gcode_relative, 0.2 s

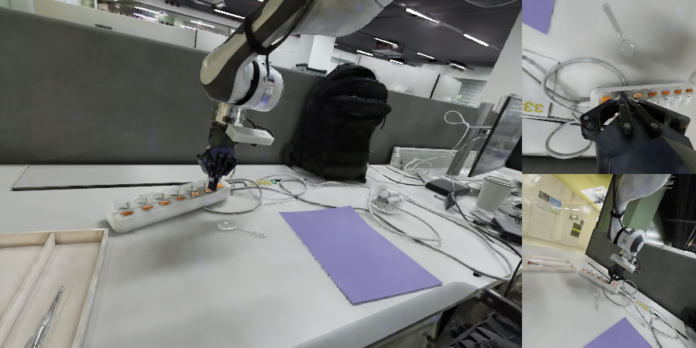R 671 108 62, -7 14 -99, -33 93 15, 0. Camera 77 324 361, 80 -48 -36, -45 -88 18

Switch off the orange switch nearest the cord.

G91 G1 X0.2 Y0.3 Z-2.9 A0.0 B0.0 C0.0 S0.0
